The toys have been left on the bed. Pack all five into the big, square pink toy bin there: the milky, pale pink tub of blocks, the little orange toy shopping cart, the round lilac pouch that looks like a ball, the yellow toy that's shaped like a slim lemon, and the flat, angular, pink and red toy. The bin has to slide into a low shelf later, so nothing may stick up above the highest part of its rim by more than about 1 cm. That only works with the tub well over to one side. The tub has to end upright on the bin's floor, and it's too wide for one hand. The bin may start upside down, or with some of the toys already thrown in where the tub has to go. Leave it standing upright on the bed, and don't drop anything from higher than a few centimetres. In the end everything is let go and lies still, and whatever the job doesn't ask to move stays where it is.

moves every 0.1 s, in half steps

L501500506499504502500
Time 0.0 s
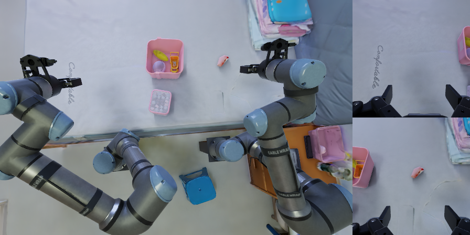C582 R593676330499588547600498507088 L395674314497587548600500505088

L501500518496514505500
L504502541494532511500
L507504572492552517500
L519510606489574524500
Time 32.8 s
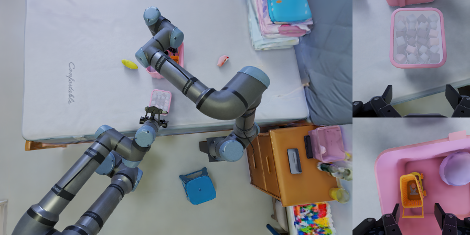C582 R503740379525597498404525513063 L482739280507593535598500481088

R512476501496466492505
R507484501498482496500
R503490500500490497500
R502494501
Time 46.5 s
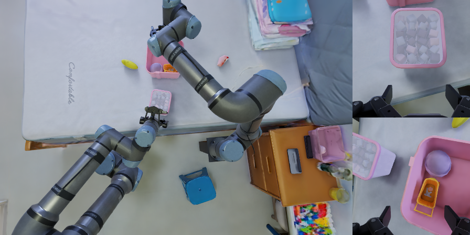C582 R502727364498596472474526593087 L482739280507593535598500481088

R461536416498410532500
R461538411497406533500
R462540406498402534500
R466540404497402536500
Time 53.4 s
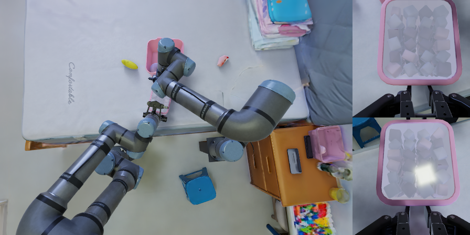C582 R492747327491594466403500525027 L482747288508594534597500475027

R529424502497546500500 L474418536503546500500
R529422502497548500500 L473416537501548498500
R530422501497550500500 L474414540501550498500
R528422499499550502500 L475414541502550497500
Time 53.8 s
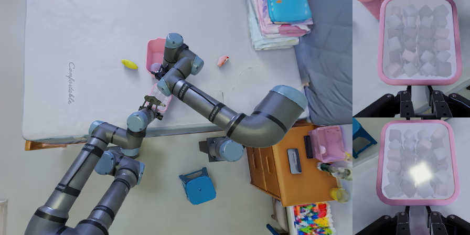C582 R496738328485594469410500544027 L479738292515594531590500456027

R528422497499550502500 L477412543502550497500
R527420495499550502500 L478412544504550498500
R525420494498550503500 L477412546504550498500
R523420493498552503500 L479412547504550498500
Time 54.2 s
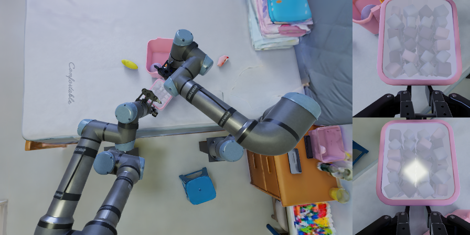C582 R500728328479594473421500561027 L476729297521594527579500438027

R522420492496552502500 L480412548504550498500
R520420490496550502500 L482412549502550497500
R513440493497538500500 L488432539502538497500
R508458493499526502500 L493452528501526498500
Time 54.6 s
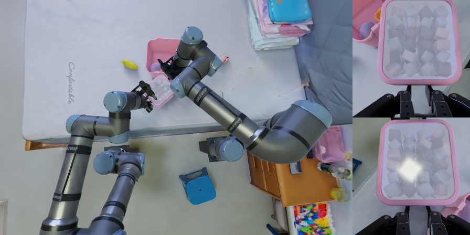C582 R503719328473594477435500576027 L473720302526594523565500424027

R502476494499514502500 L498470519501516498500
R499488494499508502500 L501482511501508498500
R497494495 L504488508
R495496496 L503492505
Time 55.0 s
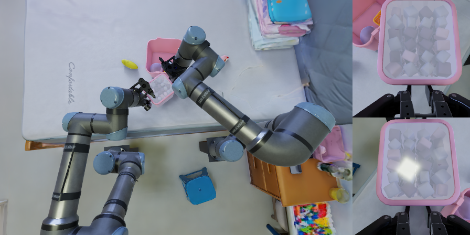C582 R503717328472594479439500579027 L472717303527594521562500421027

R495498496 L503494505
R495498496 L503494505
R495498496 L503494505
R496494505499502502500 L503490515501504498500
R500490513499504502500 L503486525501506498500
R501486521499508502500 L502482537501508498500
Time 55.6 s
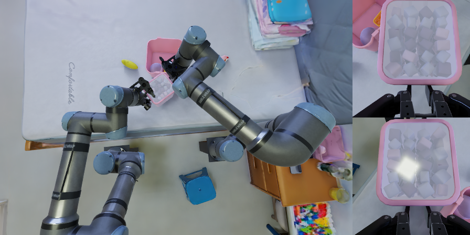C582 R504717328472594479440500580027 L472717304528594521561500420027

R502482527499510502500 L501480544501510498500
R504482531499510502500 L501478547501512498500
R503484528499510502500 L501480544501510498500
R503486528497510500500 L503482545501510498500
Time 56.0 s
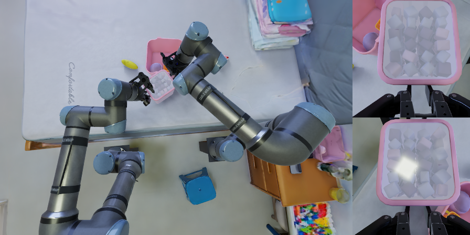C582 R505715332471594480443500582027 L472715309529594520557500418027

R503486528497510500500 L503484545501510498500
R504488531497510500500 L503484548501510498500
R504488531499512502500 L502484550501512498500
R504488531499512502500 L502486550501512498500
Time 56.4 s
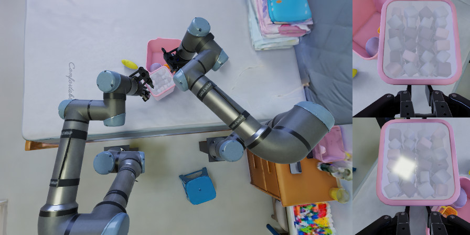C582 R506713336470594481447500585027 L472713314530594518554500416027

R503488532499512502500 L503486551501512498500
R501490524499508502500 L502488540501510498500
R500494526499508502500 L502490540501508498500
R502496527499508502500 L502492542501510498500
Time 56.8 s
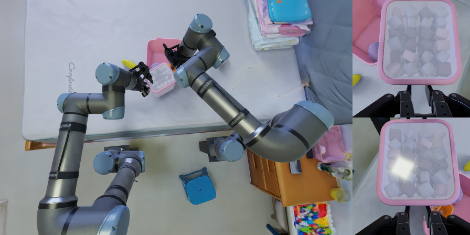C582 R506712339469594483450500587027 L472712319531594517550499413027

R502498530499510502500 L503494545501510498500
R503498532499510502500 L502496550503510500500
R503498532499510502500 L503496551503510500500
R503498535499510502500 L502496552501510498500
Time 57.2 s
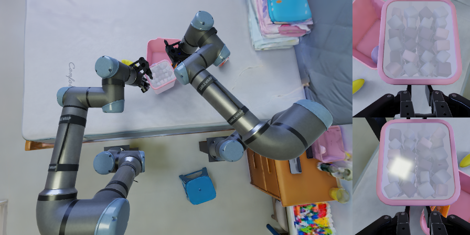C582 R507712343468593484454500589027 L472712325532594516546500411027

R501498534499510502500 L503496551501510498500
R501498534500512500500 L503496551500512500500
R501500534500512500500 L503496551500512500500
R503500535500512500500 L505498552500512500500
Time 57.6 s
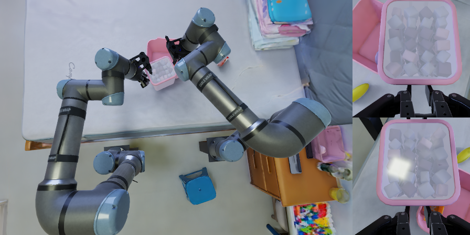C582 R508712347468594485458500591027 L472712330532594515542500409027

R503500535499510502500 L505498552501512498500
R503500535499510502500 L505498552501512498500
R503500535499510502500 L505498552501512498500
R501498534499510502500 L503496551501510498500
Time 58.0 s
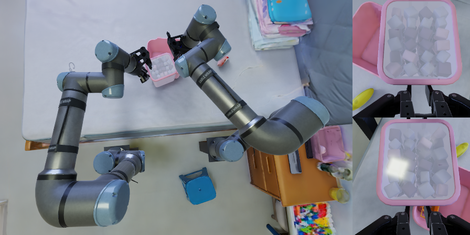C582 R509712352467594487462500593027 L472712336533594513538500407027

R501498534499510502500 L503496551501510498500
R501498534499512502500 L503496551501510498500
R501500534499512502500 L503498551501510498500
R501500534499512502500 L505498552500512500500
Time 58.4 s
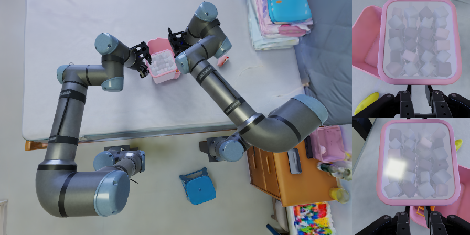C582 R510712356467593488466500594027 L473712342533593512534500406027

R503500535499512502500 L505498552500512500500
R503500535500510500500 L505498552500512500500
R503498535500510500500 L505498552501512498500
R503500535500510500500 L506498551501512498500
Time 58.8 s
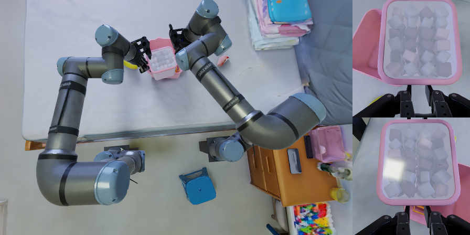C582 R510712360466594490471500596027 L473712348534594510529500404027

R503500535500510500500 L506498551501512498500
R501500534499510502500 L505498552501510498500
R501500534499512502500 L505498552501510498500
R501500534499512502500 L505498552500510500500
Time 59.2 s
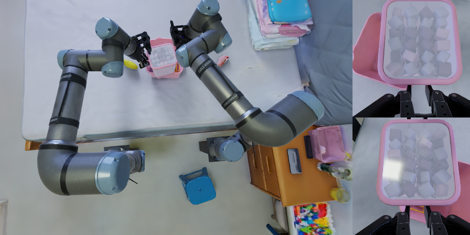C582 R511712364466594491475500597027 L473712354534593509525500403027

R501500534499512502500 L505498552500512500500
R501500534499510502500 L506498551500512500500
R500500536500510500500 L506498551501512498500
R502500537500510500500 L506498551501512498500
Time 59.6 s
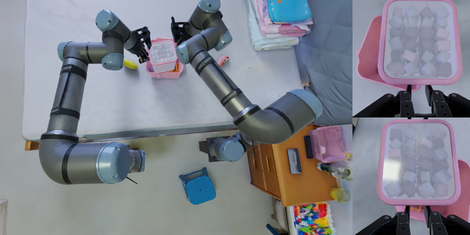C582 R512712368465593493480500598027 L473712360535594507520500402027

R502498537500510500500 L506498551501512498500
R502498537500510500500 L506498551501512498500
R503500535499512502500 L506498551500510500500
R503500535499512502500 L506498551500510500500
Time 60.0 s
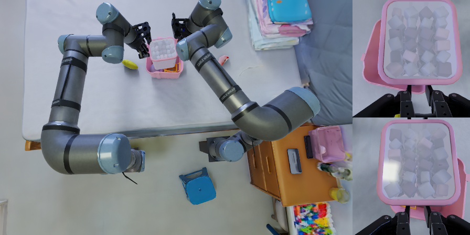C582 R512712372465594494484500599027 L474712366535593506516500401027

R503500535499512502500 L506498551500510500500
R503500535500512500500 L506500551500512500500
R502500537500510500500 L506500551500512500500
R502500537500510500500 L507500549500512500500
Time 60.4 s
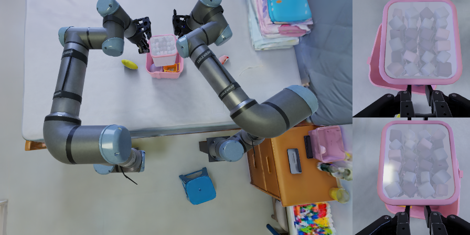C582 R513712376465594496489500599027 L474712372535594504512500401027

R502500537500510500500 L507500549500512500500
R502500537500510500500 L507500549501512498500
R503500535502512501500 L507500549501512498500
R501500534502510501500 L507500546501510498500
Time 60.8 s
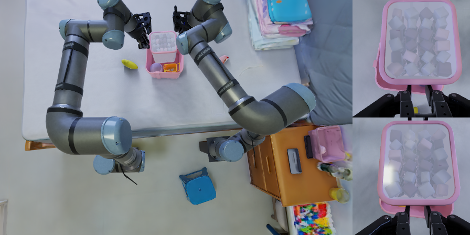C582 R513712381465594497493500600027 L474712378535594503507500400027

R501500528502510501500 L506500538498508499500
R500500526499508502500 L506500535498508499500
R501500524499508502500 L505500532498508499500
R500500523499506502500 L507500531500508500500
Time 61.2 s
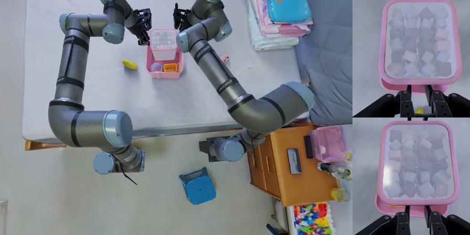C582 R514712384464593499497500600027 L475712382536593501504500400027

R501500521500506500500 L507500531500506500500
R500502520 L506500528500506500500
R501502518500506500500 L506500525
R499502517 L506500522500506500500
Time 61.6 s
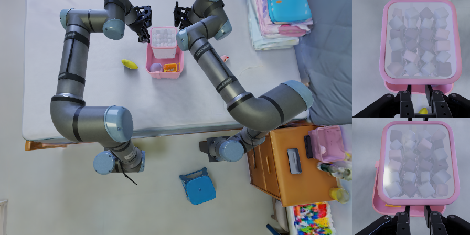C582 R514712386465594500499500600027 L475712386536593500501500400027

R499500517 L507500521
R499500514499504502500 L505500519
R499500514 L505500517501504498500
R499500512499504502500 L505500517
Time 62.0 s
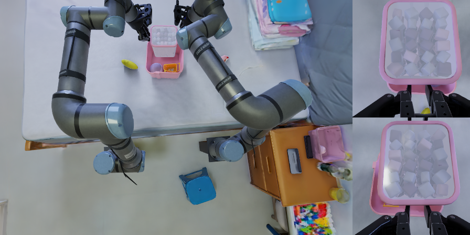C582 R514712388464593500500500600027 L475712388536593500500500400027

R498500509 L505500514500504500500
R498502509 L506500512
R498500509500504500500 L504500511
R498500509 L504500511
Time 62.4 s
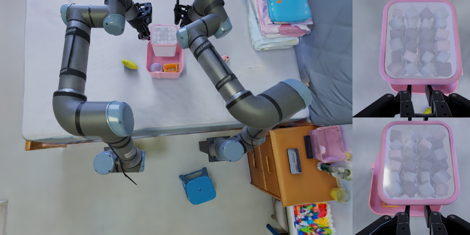C582 R514712389464593500502500600027 L475712389536593499499500400027

R498500509 L504500511500504500500
R498500509 L504500508
R498502509 L504500508
R499502507 L504500508
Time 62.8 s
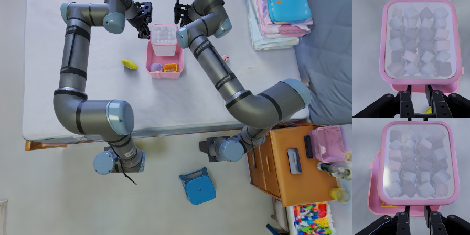C582 R514712389464593501503500600027 L475712390535594499497500400027

R499502507500502500500 L504500508
R499500507 L505502509
R499500507 L505502509501502498500
R498500509 L505502509
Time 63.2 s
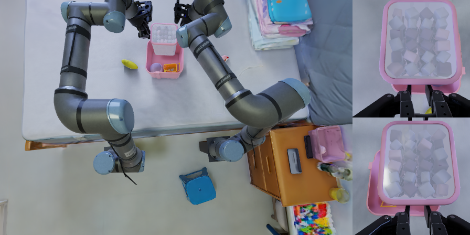C582 R515712390465594501503500600027 L475712391535594499497500400027

R499500507499502502500 L504500508
R498502506 L505500507
R498502503 L503500505
L503500502
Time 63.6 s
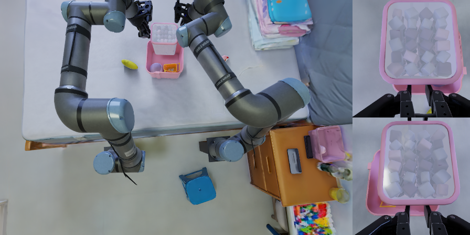C582 R515712391464593501504500600027 L475712392536593499497500400027

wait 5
R496512502 L503512502
R496524502 L504524501
R496536502 L504536501
R496544499 L506544499
R496548499 L506548499
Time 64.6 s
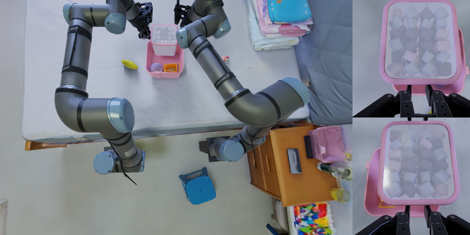C582 R515716391464593501504500600027 L475715392536593499497500400027

R496550499 L506550499500502500500
R496544499 L506544499
R496544499 L506544499
R496546499 L504546498
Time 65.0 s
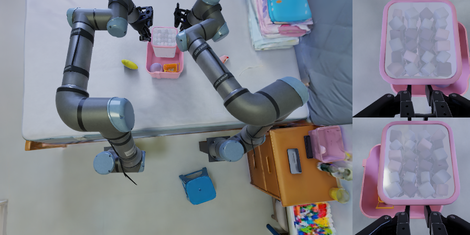C582 R515721391464593501504500600027 L476720392536593499496500400027

R496548499 L504548498
R496550499 L504550498
R496550499 L504552498
R496552499 L504552498
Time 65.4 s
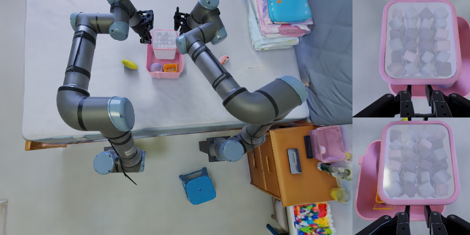C582 R515726391464593501504500600027 L476726392536593499496501400027

R496552499 L504552498
R496542499 L504542498
R496542499 L504542498
R496542499 L504544498
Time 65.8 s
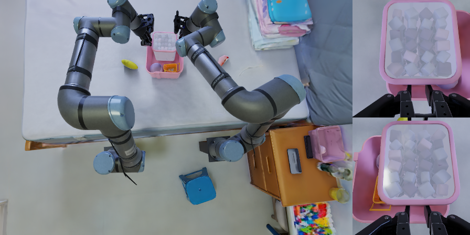C582 R515732391464593501504500600027 L476731392536593499496501400027

R496546499 L504546498
R496548499 L504550498
R494550501 L506552499
R494552501 L506552499
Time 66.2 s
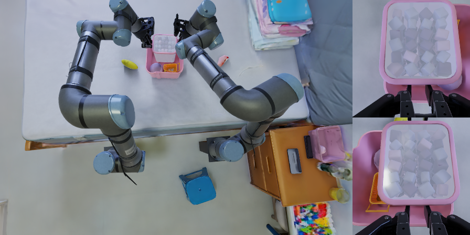C582 R515737391464593501504500600027 L476737392536593499496501400027

R496552502 L506552499
R496540499 L504542498
R498540503 L504540501
R497540508 L505542504
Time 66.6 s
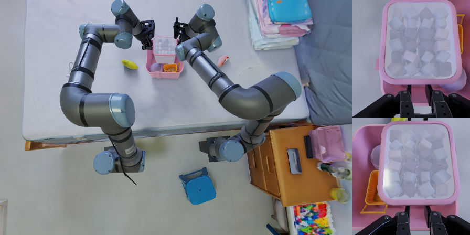C582 R515742391464593501504500600027 L475742393535593499496501400027

R497534508 L506536505
R497538510 L507538508
R497540510 L507540508
R498534509 L505536507
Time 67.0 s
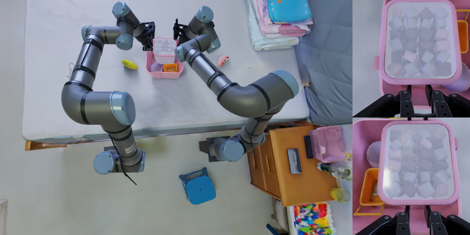C582 R515747392464593501504500600027 L475746394535593499496501400027

R497532508 L506532505
R496528505 L506530502
R498524503 L507526501
R496524502 L506524499
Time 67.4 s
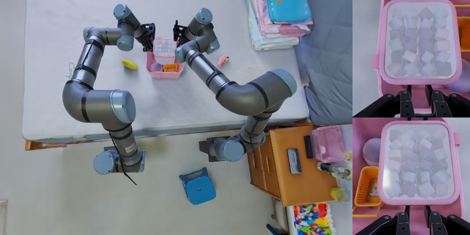C582 R515750393464593501504500600027 L475749394535593499496501400027

R500518500 L503518500
R503512500 L500514497
R506508499 L497510498
R508506499 L494506498
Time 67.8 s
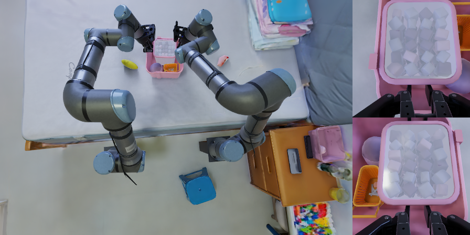C582 R515751393464593501504500600027 L476751394536593499496500400027

R511500499 L490500500
R513496500 L489496501
R518474499 L483474502
R521452499 L479452501
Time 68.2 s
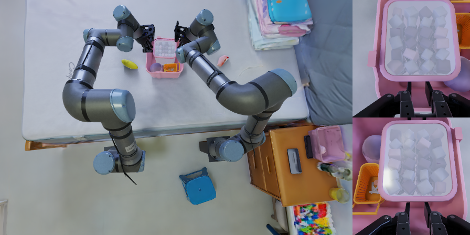C582 R516751392464593501504500600027 L474751394536593498496500400027

R527416498500502500530 L473412502500500500531
R530384501500502500530 L469380504500500500531
R533360500500502500540 L465358503500500500540
R536346500500500500540 L463342502500500500540
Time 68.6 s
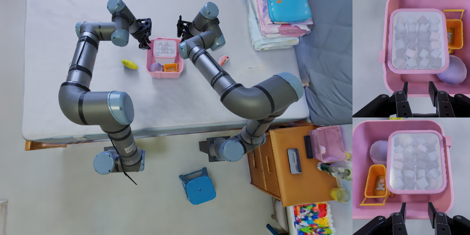C582 R520739392464593501504500600047 L471739394536593498496500400046

R528378499500500500540 L472376501500500500540
R521414499500500500532 L480412500500500500535
R513450500500500500523 L487448500500500500523
R506474499500500500521 L494472501500500500522
